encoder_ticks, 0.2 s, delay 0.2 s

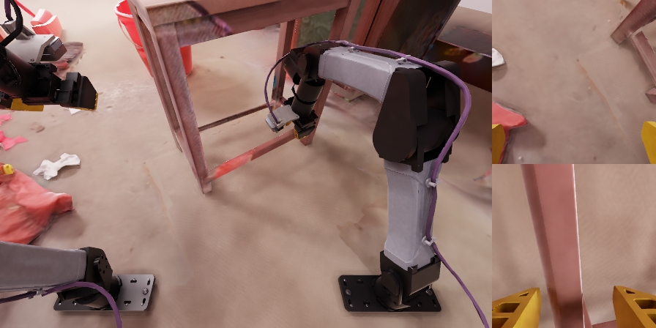R joints 21 124 111 -66 -1 -99, 432 -144 105, 16 9 -98, 85 49 18, 46. L joints 13 77 98 -84 5 10, 271 357 309, 46 1 -89, 2 -100 0, 93. Camera -87 0 563, 63 0 -77, 0 -100 0
2283,3460,3311,1292,2032,923,46,2191,2922,3168,1089,2106,2163,93

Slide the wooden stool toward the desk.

2290,3580,3407,1201,2045,927,45,2191,2922,3168,1089,2106,2163,93
